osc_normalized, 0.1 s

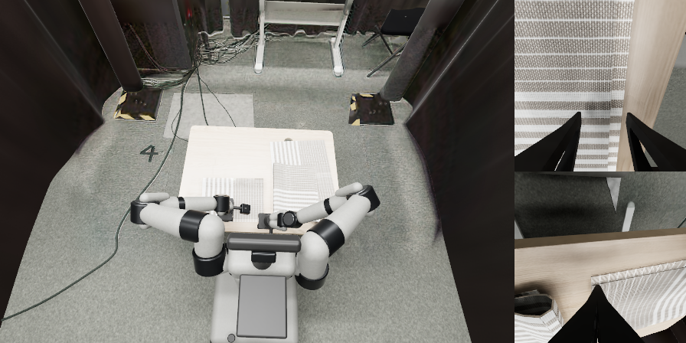R 238 -21 38, 25 25 -94, -7 97 24, 0. L 265 154 28, 0 -1 -100, -100 -2 0, 46. Camera -177 27 1299, 47 0 -88, 3 -100 2

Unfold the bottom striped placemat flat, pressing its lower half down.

[0.000, 0.000, 0.000, 0.000, 0.000, 0.000, 1.00, -0.001, 0.000, -0.012, 0.000, 0.000, 0.000, -0.03]
